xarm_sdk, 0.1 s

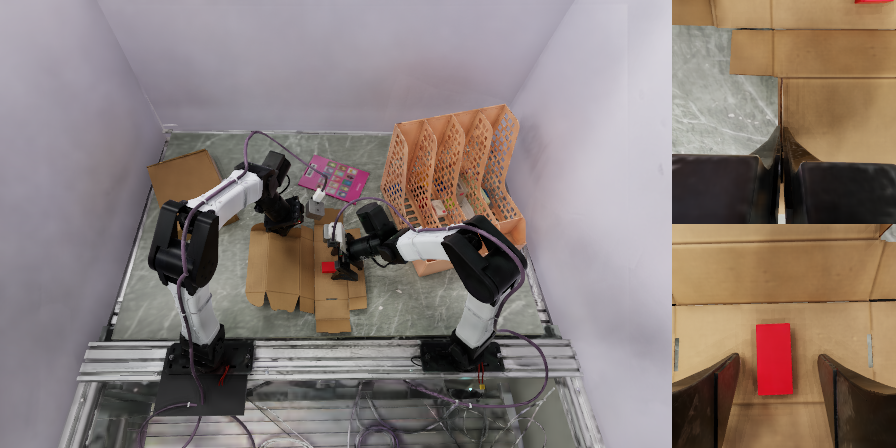R 246 8 21, -1 82 -57, 100 2 1, 70. L 318 142 72, -2 -41 -91, -100 -2 3, 1. Camera -186 43 943, 52 -4 -85, -1 -100 4
right.set_servo_cartesian([246.2, 8.0, 21.2, 179.4, -55.0, 91.6])
right.set_gripper_position(649)
left.set_servo_cartesian([317.8, 141.6, 72.0, 178.1, -24.4, -87.9])
left.set_gripper_position(9)

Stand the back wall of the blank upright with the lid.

right.set_servo_cartesian([245.5, 5.5, 18.6, 179.8, -53.9, 90.9])
right.set_gripper_position(650)
left.set_servo_cartesian([320.6, 140.9, 72.9, 178.5, -25.0, -87.7])
left.set_gripper_position(0)
